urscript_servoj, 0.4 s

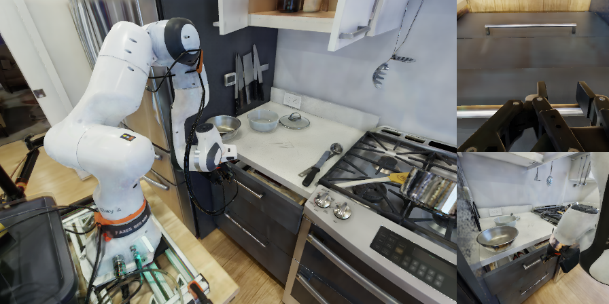R joints 30 44 -15 -144 -13 206 30, 456 120 -88, 30 2 -95, -5 100 0, 37. Camera -41 -505 637, 52 63 -58, 76 -64 -2
servoj([0.5262, 0.7623, -0.2593, -2.5129, -0.2301, 3.5917, 0.5303])
rq_move(147)

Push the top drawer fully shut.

servoj([0.5115, 0.8733, -0.2563, -2.3394, -0.1633, 3.6390, 0.4800])
